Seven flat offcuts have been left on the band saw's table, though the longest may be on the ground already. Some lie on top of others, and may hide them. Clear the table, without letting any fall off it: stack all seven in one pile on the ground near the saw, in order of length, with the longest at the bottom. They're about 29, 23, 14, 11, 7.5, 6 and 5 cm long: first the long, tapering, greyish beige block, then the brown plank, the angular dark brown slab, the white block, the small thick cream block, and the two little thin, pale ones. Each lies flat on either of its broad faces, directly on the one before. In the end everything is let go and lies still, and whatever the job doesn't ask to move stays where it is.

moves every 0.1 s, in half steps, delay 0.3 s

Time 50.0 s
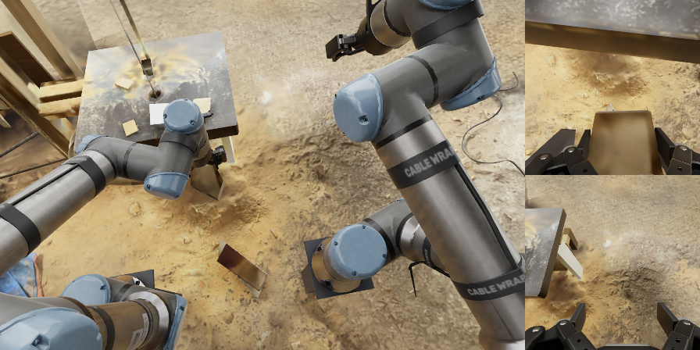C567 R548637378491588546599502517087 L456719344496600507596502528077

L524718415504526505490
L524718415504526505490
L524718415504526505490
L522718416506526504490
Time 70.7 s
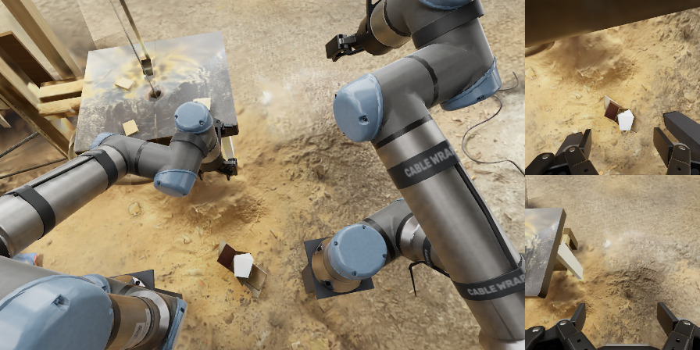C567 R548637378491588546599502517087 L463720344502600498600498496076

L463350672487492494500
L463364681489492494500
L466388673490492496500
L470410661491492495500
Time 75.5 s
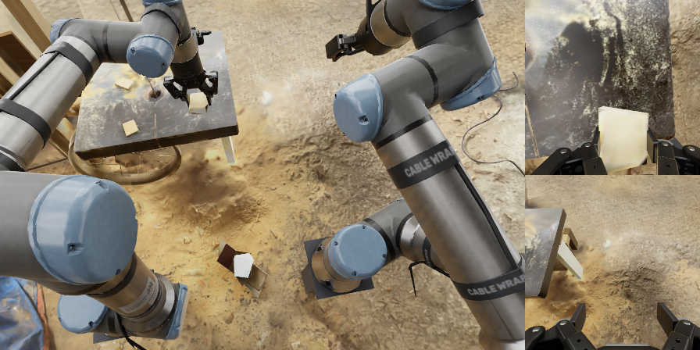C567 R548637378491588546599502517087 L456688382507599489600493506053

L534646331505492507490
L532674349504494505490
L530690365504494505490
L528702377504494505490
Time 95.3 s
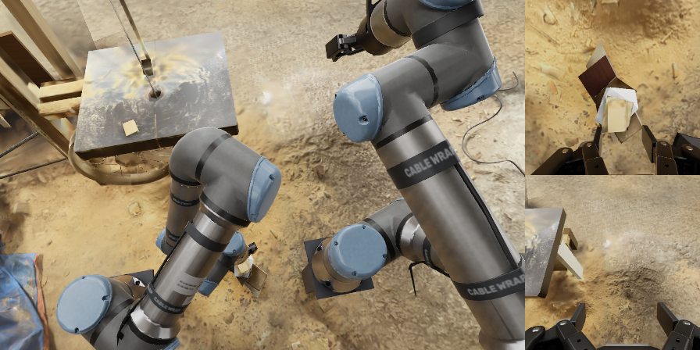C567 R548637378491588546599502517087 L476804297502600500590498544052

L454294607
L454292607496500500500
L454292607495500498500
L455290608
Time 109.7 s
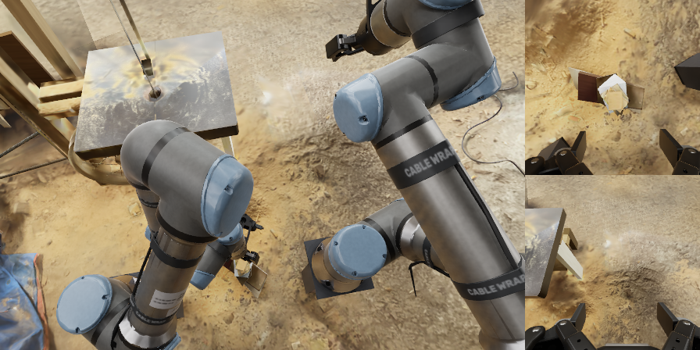C567 R548637378491588546599502517087 L477786295503600494592495462087

hold
hold
hold
hold
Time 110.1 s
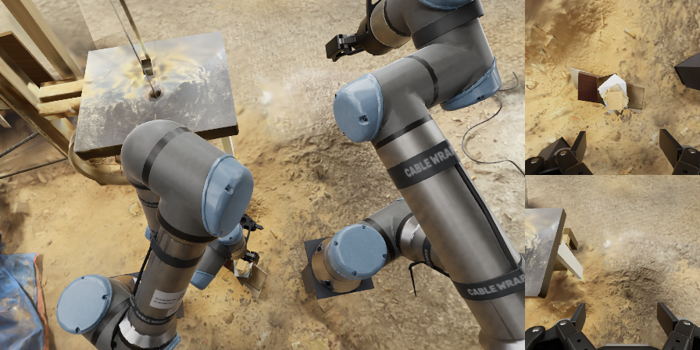C567 R548637378491588546599502517087 L477787295503600494592495462087

hold
hold
hold
hold
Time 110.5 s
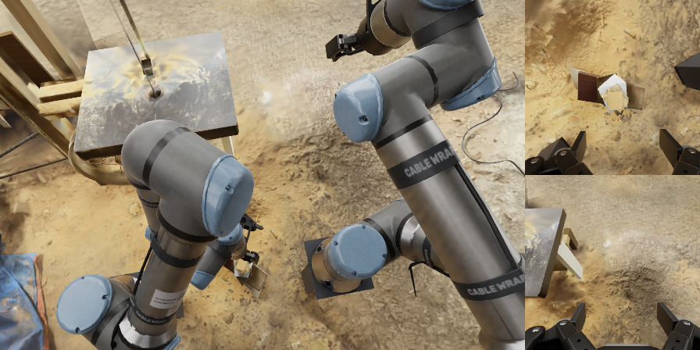C567 R548637378491588546599502517087 L477787295503600494592495462087

done
